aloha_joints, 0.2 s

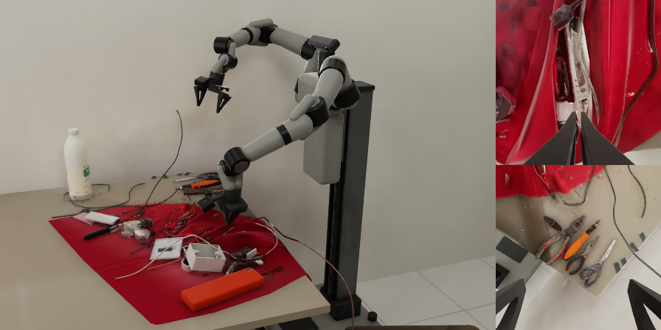R joints -106 53 -82 -104 106 68 11, 401 -151 360, 31 3 -95, 60 -78 17, 89. L joints -60 40 -67 -55 112 62 15, 463 281 83, 3 -20 -98, 14 -97 20, 4. Camera 919 1698 820, -32 -88 -34, -94 34 0
[-1.054, 0.699, -1.168, -0.968, 1.948, 1.076, 0.253, 0.05, -1.844, 0.926, -1.424, -1.814, 1.850, 1.190, 0.188, 0.99]

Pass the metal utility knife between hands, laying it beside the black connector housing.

[-1.025, 0.666, -1.154, -0.929, 1.915, 1.057, 0.239, 0.05, -1.844, 0.926, -1.424, -1.814, 1.850, 1.190, 0.188, 0.99]
